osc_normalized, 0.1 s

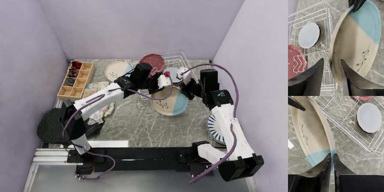R 275 -206 276, 61 52 -60, 75 -61 24, 8. L 303 -105 273, 28 -84 -45, -93 -12 -35, 32. Camera -174 3 955, 52 -2 -85, -1 -100 2

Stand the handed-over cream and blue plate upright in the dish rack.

[0.000, 0.000, 0.000, 0.000, 0.000, 0.000, 1.00, 0.001, -0.003, 0.001, 0.000, 0.000, 0.000, 0.44]
